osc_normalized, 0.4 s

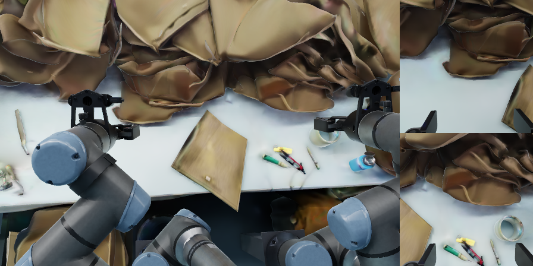R 373 -285 402, 44 -1 -90, 2 -100 2, 88. L 379 294 404, 46 -2 -89, -3 -100 0, 88. Camera 140 108 1096, 29 -5 -95, -6 -100 3

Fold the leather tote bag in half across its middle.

[0.000, 0.000, 0.000, 0.000, 0.000, 0.000, -1.00, 0.388, -0.235, -0.324, 0.103, 0.090, -0.632, -1.00]
